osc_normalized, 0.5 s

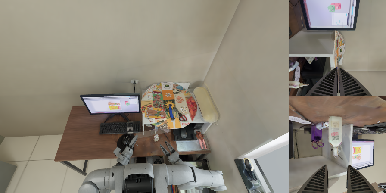R 329 -210 152, 86 50 -2, -50 86 0, 46. L 351 27 285, 86 -50 -1, 1 -1 100, 2. Camera -126 -26 1398, 63 -3 -77, -5 -100 -1

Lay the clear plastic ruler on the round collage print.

[0.000, 0.000, 0.000, 0.000, 0.000, 0.000, 0.21, 0.250, -0.306, -0.001, 0.000, 0.002, -0.162, 1.00]
